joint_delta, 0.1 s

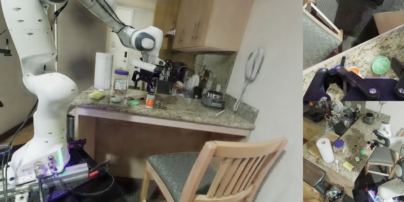R joints 8 -15 -15 -132 3 117 -28, 463 -39 125, 0 11 -99, -32 94 10, 86. Camera -200 -662 349, 74 60 -29, 66 -74 16

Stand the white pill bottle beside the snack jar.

R529641511675483456361500
